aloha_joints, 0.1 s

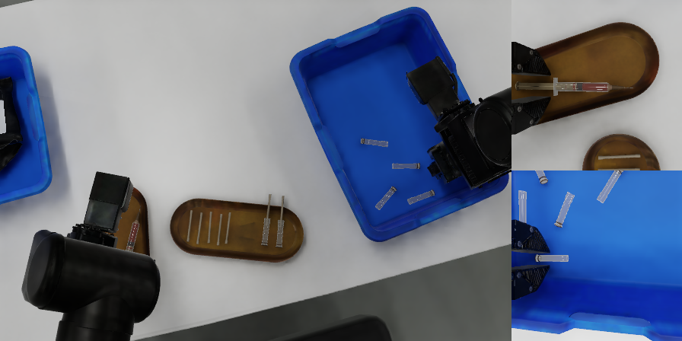R joints -32 -36 48 -65 -67 65 -28, 371 -352 33, 4 -20 -98, 20 -96 20, 15. L joints -14 4 -23 -77 -28 82 -36, 336 189 19, 0 0 -100, -45 -89 0, 25. Camera 255 -4 1021, 18 -5 -98, -25 -97 0
[-0.247, 0.071, -0.405, -1.344, -0.492, 1.425, -0.628, 0.25, -0.566, -0.628, 0.846, -1.139, -1.168, 1.140, -0.482, 0.14]

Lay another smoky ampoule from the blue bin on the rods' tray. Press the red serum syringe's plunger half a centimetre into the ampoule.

[-0.247, 0.071, -0.405, -1.342, -0.492, 1.423, -0.628, 0.26, -0.571, -0.611, 0.866, -1.101, -1.141, 1.116, -0.456, 0.14]
